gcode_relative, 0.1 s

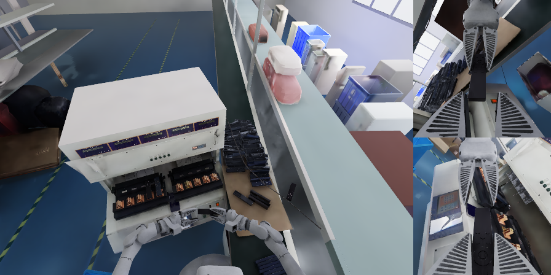R 457 30 104, 41 84 -35, 65 0 76, 36. L 441 134 106, 48 -80 -36, -64 -3 -77, 56. Camera -41 20 1322, 69 4 -72, 4 -100 -2

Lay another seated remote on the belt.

T1 G91 G1 X9.2 Y-21.1 Z1.4 A2.5 B3.4 C-4.7 S0.0
T2 G91 G1 X-4.4 Y12.9 Z5.9 A-1.2 B1.0 C2.2 S56.7
